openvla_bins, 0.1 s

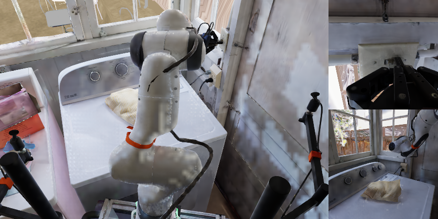R 288 -348 1265, 90 -11 43, -20 77 61, 0. Camera 892, 0 -73 -68

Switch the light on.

119 133 127 128 128 128 0
